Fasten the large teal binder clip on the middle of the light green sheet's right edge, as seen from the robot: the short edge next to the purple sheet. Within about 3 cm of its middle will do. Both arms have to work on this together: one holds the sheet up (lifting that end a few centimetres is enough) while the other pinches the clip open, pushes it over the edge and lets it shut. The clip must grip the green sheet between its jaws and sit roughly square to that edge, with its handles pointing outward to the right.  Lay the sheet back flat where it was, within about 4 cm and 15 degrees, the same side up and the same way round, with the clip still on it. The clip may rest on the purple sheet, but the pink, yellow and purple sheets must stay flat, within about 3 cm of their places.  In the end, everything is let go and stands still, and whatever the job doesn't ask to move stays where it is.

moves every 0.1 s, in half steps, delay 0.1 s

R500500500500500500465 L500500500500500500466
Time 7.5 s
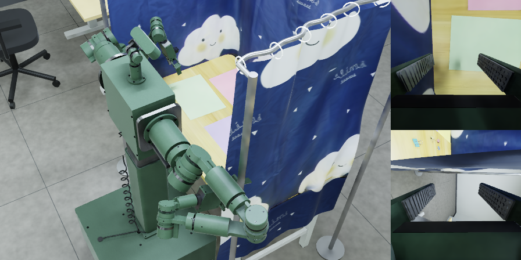C547 R549864515580538546532407520086e548832452 L475917746523596516551501414086e425900721

R500500500500500500465 L500500500500500500466
R500500500500500500475 L500500500500500500474
R500500500500500500494 L500500500500500500494
R500500500500500500507 L500500500500500500507
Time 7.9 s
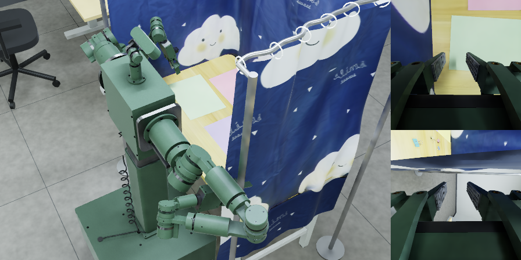C547 R549864515580538546532407520046e548832452 L475917746523596516551501414046e425900721

hold
hold
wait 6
R498498499e498498499
R493496496501500498500e492490493
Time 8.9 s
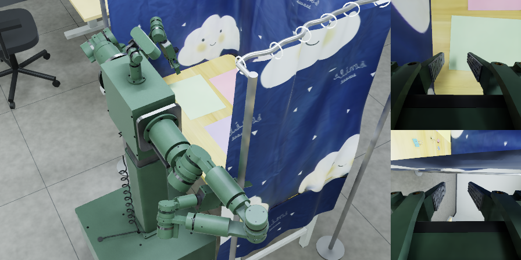C547 R549864515580538546532407520049e547831452 L475917746523596516551501414049e425900721

R486494492505498496500e484480488
R478490485507498495500e478474483
R472490481507498495500e466468476
R465494477508500493500e453466470
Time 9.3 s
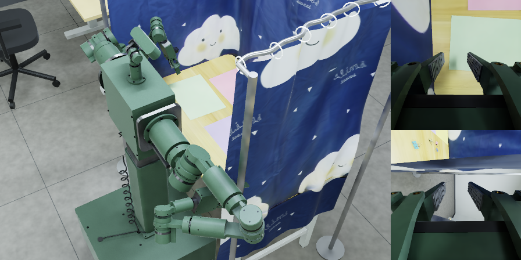C547 R545863513581534549529406517049e543827449 L475917746523596516551501414049e425900721

R458500473510500494500e439468465
R452506472513500494500e430476462
R445518471515502495500e416486461
R443528474516504496500e406500459
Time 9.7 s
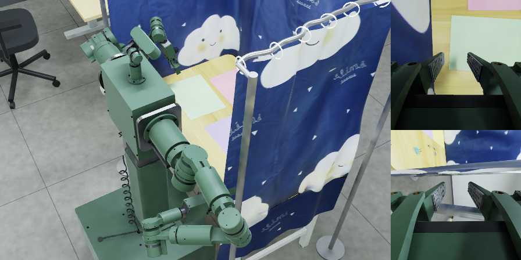C547 R535864507582526551526404508049e530822442 L475917746523596516551501414049e425900721

R440542479520504498500e401516464
R439558486523506500500e396536468
R440570495527506502500e394556476
R446582510530504504500e400574486
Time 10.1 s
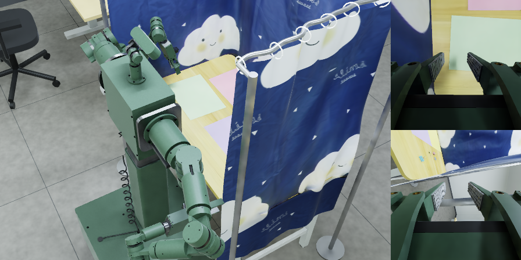C547 R522875503584518552526404492049e509827435 L475917746523596516551501414049e425900721

R450592527532504505500e407590497
R456598544534502506500e416606509
R466600563536500505500e430616522
R475598580538498506500e445622535
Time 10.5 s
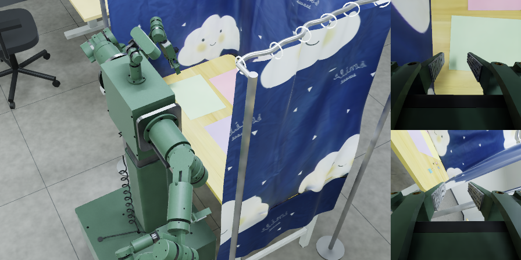C547 R511896510584509554530410468049e491846435 L475917746523596516551501414049e425900721

R484592592537494508500e461622547
R491582603535492507500e477616556
R499572610535490504500e486612564
R505560611533488503500e498602568
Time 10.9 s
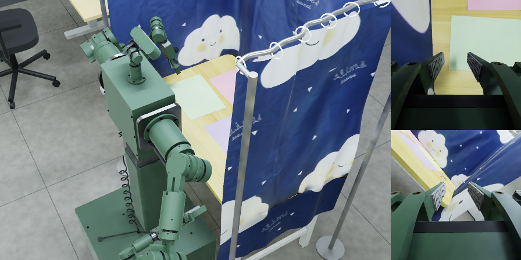C547 R508915530581498559537424447049e483871445 L475917746523596516551501414049e425900721

R509548609530488504500e508588567
R510536603526488503500e511574564
R511526589521490500500e515560557
R509518572516490500500e513546549
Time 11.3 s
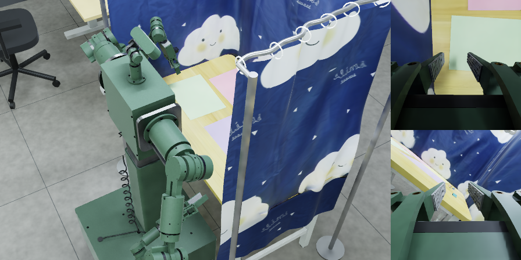C547 R510925552576487564544437435049e484888458 L475917746523596516551501414049e425900721

R506510554513492501500e512530535
R503504532507496500500e506518522
R501500514e504506509
hold
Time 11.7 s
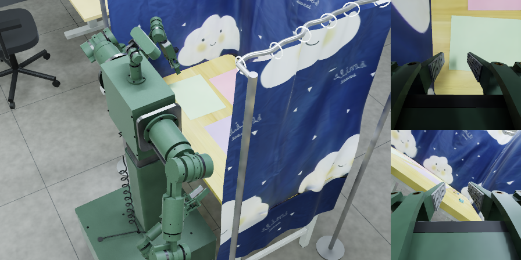C547 R511927562573482566547442433049e486895465 L475917746523596516551501414049e425900721

hold
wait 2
R518494506505504503500e500506507
R569478517519520507500e500520528
R628456526540538511500e498540559
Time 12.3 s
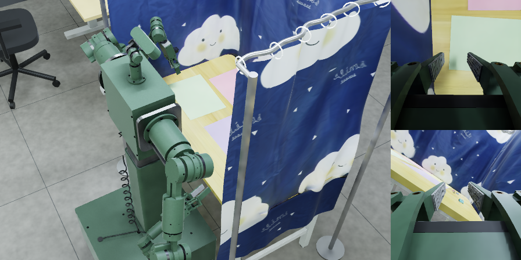C547 R515926563576481562545446429049e487896468 L475917746523596516551501414049e425900721

R673434524562552517500e502552589
R697420507581560524500e506556614
R693420489597564528500e512552634
R672436475611562532500e518542653
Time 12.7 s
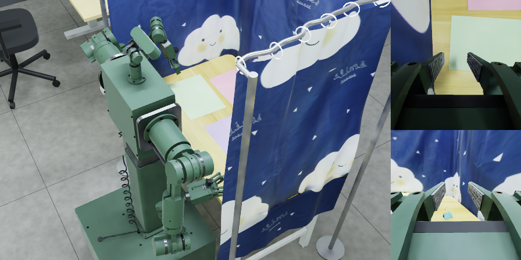C547 R553913565596475514514496401049e488906488 L475917746523596516551501414049e425900721

R640458477622558533500e520526662
R602482495623552534500e519508666
R565502524622544533500e518490661
R532512553613536533500e514476647
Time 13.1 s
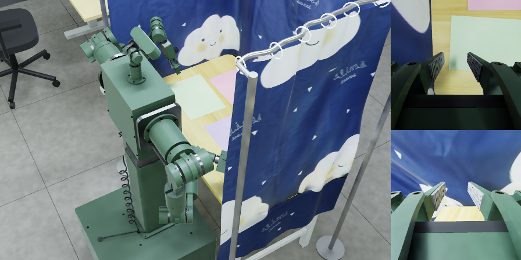C547 R580907563593514465466573440049e491910521 L475917746523596516551501414049e425900721

R507510576599528532500e509466628
R493504584583520527500e504464604
R487498574561512522500e501470574
R491496548534506513500e501480542
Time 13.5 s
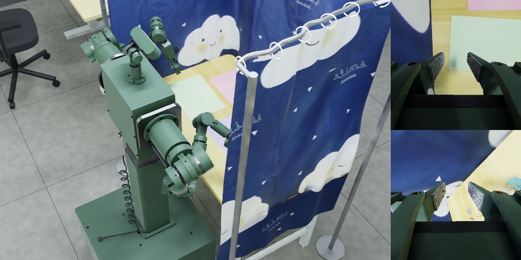C547 R581908578578557473442582506049e493904546 L475917746523596516551501414049e425900721

R496498519513502505500e500492516
hold
hold
hold
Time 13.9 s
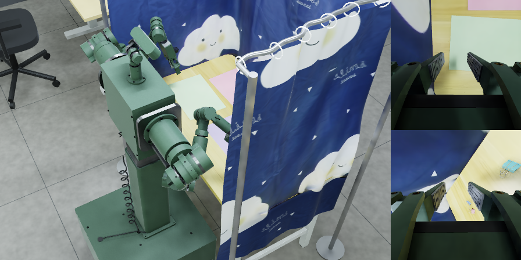C547 R581908582575563478439578515049e494902551 L475917746523596516551501414049e425900721

hold
R503508495501504503500e503500502
R508528482503512511500e519496507
R510552467507522525500e538494515
R509570457511530537500e552488521
R500574461516534544500e562482524
